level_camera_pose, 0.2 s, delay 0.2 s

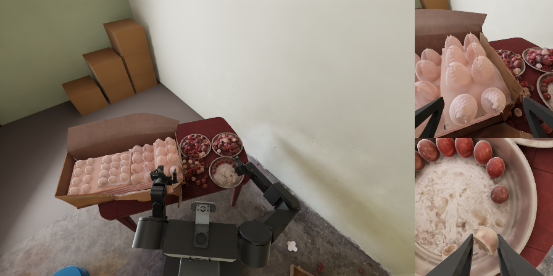R 240 1146 613, -23 91 35, 86 3 51, 30. L -232 920 493, 5 36 93, 100 -1 -5, 99. Camera 1204, 1 78 63, 100 -1 0
R560787403477591535586503551030 L442730373505536593600499495099

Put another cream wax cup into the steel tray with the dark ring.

R560793402477592533586504551025
